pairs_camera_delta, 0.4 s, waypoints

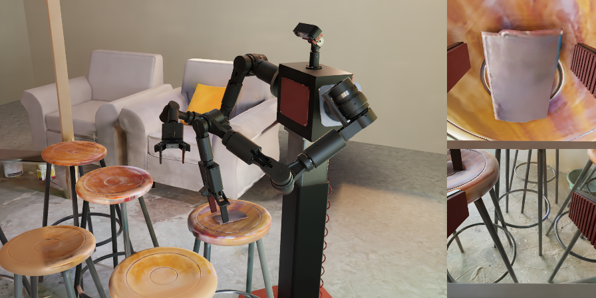R -214 55 1926, 6 71 -70, -100 2 -6, 85. L -13 248 1699, 19 91 37, -46 -26 85, 85. Camera 1605, 0 -94 -34

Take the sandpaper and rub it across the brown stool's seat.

R: position x=+0 y=+0 z=+0 grip=+1 | L: position x=-3 y=-52 z=-26 rotation rx=+0.0 ry=+0.0 rz=-0.1 grip=+1
